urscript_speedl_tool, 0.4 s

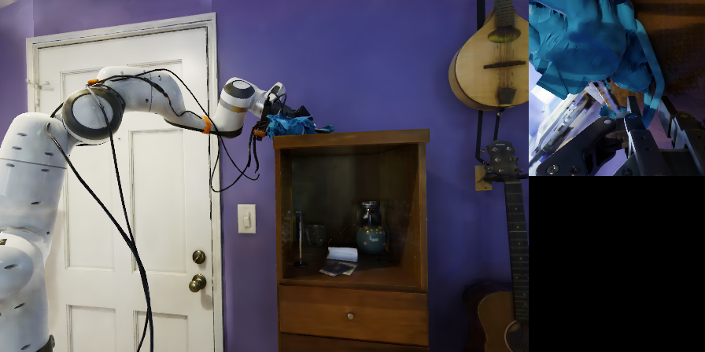R 171 -122 842, 82 54 -19, -20 59 78, 24. Camera -97, 0 1 100, 100 2 0

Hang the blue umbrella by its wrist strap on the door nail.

speedl(in_tool([0.000, 0.000, 0.000, 0.00, 0.00, 0.00]), a=5)
rq_move(255)
